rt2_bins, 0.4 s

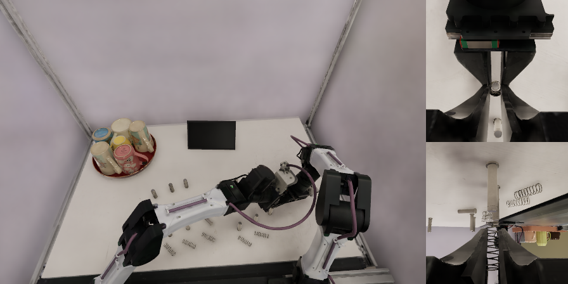R 261 -275 86, -17 46 -87, -93 -36 0, 14. L 256 -261 124, 28 -76 -59, -94 -35 1, 15. Camera -105 -46 859, 66 -1 -75, -5 -100 -3

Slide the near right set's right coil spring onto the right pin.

0 128 128 128 128 128 128 255 128 128 128 128 128 128 217
